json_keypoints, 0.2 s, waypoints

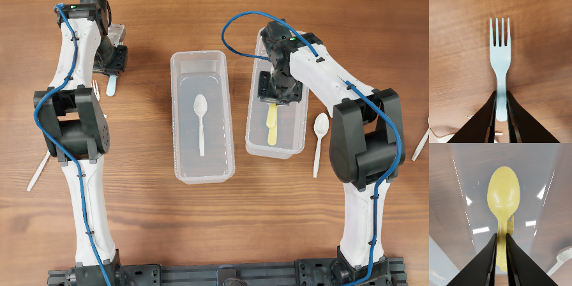R 419 -133 27, 2 0 -100, -17 -99 0, 13. L 515 276 14, 5 -1 -100, -15 -99 0, 15. Camera 39 55 899, 30 -4 -95, -4 -100 3
{"right": {"points": [417.1, -133.3, 146.9, 422.0, -116.7, 27.0, 416.4, -149.6, 26.9]}, "left": {"points": [509.1, 277.6, 133.4, 512.9, 258.8, 13.7, 518.0, 293.4, 13.5]}}

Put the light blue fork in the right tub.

{"right": {"points": [412.6, -133.4, 137.6, 415.4, -107.8, 17.3, 406.4, -161.2, 17.9]}, "left": {"points": [508.6, 275.7, 130.9, 513.0, 265.5, 11.0, 515.7, 285.3, 11.1]}}
